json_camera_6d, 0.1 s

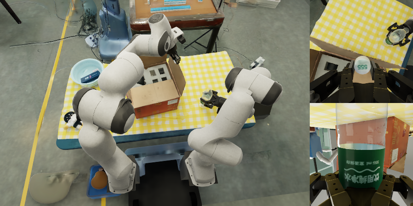R 335 -48 1231, -91 -36 22, -42 78 -46, 45. L 123 -257 1044, 36 34 87, 50 72 -48, 30. Camera 1192, -1 -48 -88
{"right": {"position": [0.335, -0.048, 1.231], "rotation": [0.010, 0.507, 0.862, -0.419, 0.784, -0.457], "gripper": 0.045}, "left": {"position": [0.123, -0.257, 1.044], "rotation": [0.788, -0.609, -0.090, 0.499, 0.718, -0.485], "gripper": 0.030}}

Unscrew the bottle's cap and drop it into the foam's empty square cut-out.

{"right": {"position": [0.345, -0.053, 1.247], "rotation": [0.014, 0.482, 0.876, -0.435, 0.792, -0.428], "gripper": 0.005}, "left": {"position": [0.094, -0.244, 1.045], "rotation": [0.892, -0.414, -0.180, 0.308, 0.850, -0.427], "gripper": 0.000}}
